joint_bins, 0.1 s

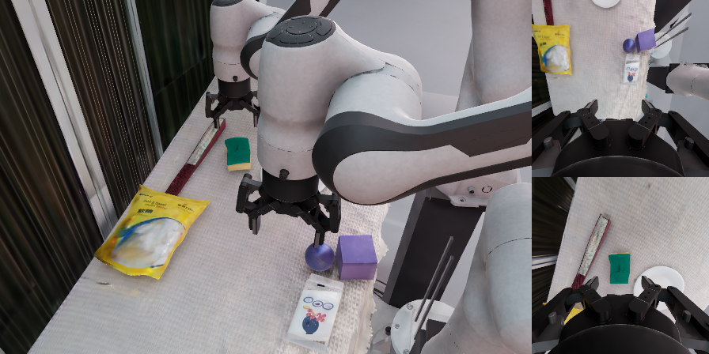R joints 3 16 3 -126 -1 142 29, 553 -196 114, 0 0 -100, -93 -38 0, 85. L joints 1 -41 0 -154 1 114 45, 330 256 310, 1 2 -100, -100 1 -1, 85. Camera 247 693 883, 18 -68 -71, -97 -25 0

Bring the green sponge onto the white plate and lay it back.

128 128 128 128 128 128 128 255 128 128 128 128 128 128 128 255
